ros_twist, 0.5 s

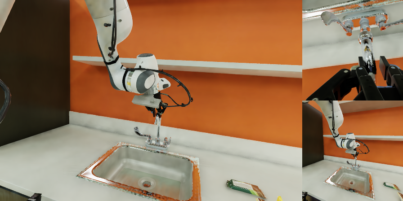R 688 -176 328, 53 -9 -85, 18 98 1, 29. Camera -88 -352 521, 95 27 -14, 28 -96 7

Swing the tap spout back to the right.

twist: {linear: {x: 0.000, y: 0.001, z: 0.000}, angular: {x: -0.01, y: 0.00, z: -0.01}}
gripper: {position: 0.029}
